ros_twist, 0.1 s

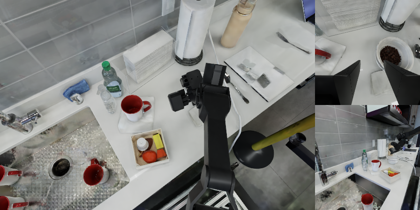R 373 -278 173, 61 -19 -77, -20 -98 8, 45. Camera 149 0 750, 37 -23 -90, -52 -85 0

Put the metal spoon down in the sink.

twist: {linear: {x: -0.070, y: -0.264, z: -0.033}, angular: {x: -0.01, y: -0.09, z: -0.41}}
gripper: {position: 0.051}
